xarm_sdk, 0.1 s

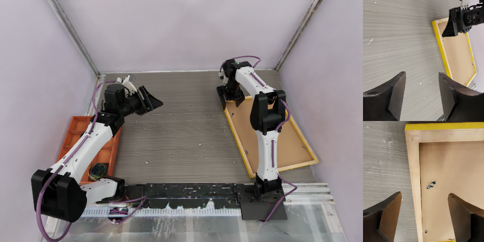R 431 -227 64, 9 -4 -99, 21 -98 6, 65. L 332 136 230, 69 -59 -42, -17 -69 70, 48. Camera -115 14 859, 50 2 -87, 0 -100 -2
right.set_servo_cartesian([431.2, -227.3, 63.8, 176.4, -4.7, 12.1])
right.set_gripper_position(627)
left.set_servo_cartesian([331.7, 135.7, 230.2, 120.6, -35.1, 30.5])
left.set_gripper_position(458)

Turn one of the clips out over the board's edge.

right.set_servo_cartesian([423.1, -228.7, 46.2, 179.9, 0.0, 11.0])
right.set_gripper_position(630)
left.set_servo_cartesian([331.9, 135.6, 230.4, 120.5, -35.2, 30.5])
left.set_gripper_position(461)
